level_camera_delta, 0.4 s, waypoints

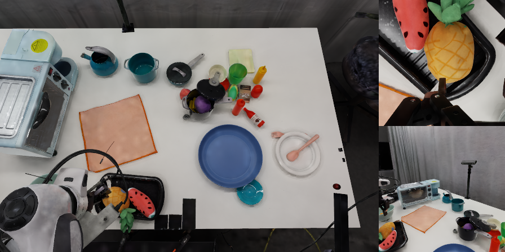R -291 737 -10, 0 100 1, -75 0 -67, 64. Camera 882, 0 95 32, 100 0 0

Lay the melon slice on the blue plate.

R589513504499475500499
